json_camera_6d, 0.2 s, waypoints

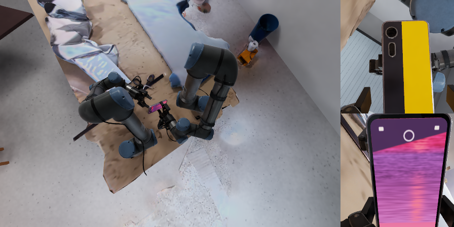R -80 -56 1022, -53 -73 44, 27 -63 -73, 79. L -144 -74 1017, 84 52 -14, 27 -64 -72, 88. Camera 1163, 0 -15 -99
{"right": {"position": [-0.080, -0.056, 1.022], "rotation": [-0.807, 0.266, -0.527, 0.269, -0.629, -0.729], "gripper": 0.079}, "left": {"position": [-0.144, -0.074, 1.017], "rotation": [0.465, -0.573, 0.675, 0.269, -0.635, -0.724], "gripper": 0.088}}

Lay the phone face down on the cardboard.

{"right": {"position": [-0.080, -0.056, 1.022], "rotation": [-0.807, 0.267, -0.527, 0.269, -0.628, -0.730], "gripper": 0.038}, "left": {"position": [-0.132, -0.066, 1.013], "rotation": [0.458, -0.580, 0.674, 0.270, -0.632, -0.726], "gripper": 0.088}}
